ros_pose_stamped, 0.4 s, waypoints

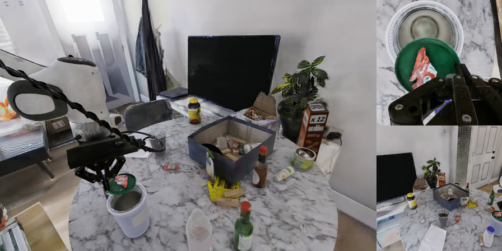R 291 29 185, -10 2 -99, -94 34 10, 4. Camera 170 -426 572, 65 60 -48, 64 -76 -8
pose: {position: {x: 0.2911, y: 0.0289, z: 0.1847}, orientation: {x: 0.574, y: -0.817, z: -0.038, w: 0.036}}
gripper: {position: 0.0038}

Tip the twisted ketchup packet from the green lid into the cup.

pose: {position: {x: 0.3089, y: 0.0578, z: 0.1832}, orientation: {x: 0.543, y: -0.839, z: -0.029, w: 0.016}}
gripper: {position: 0.0004}
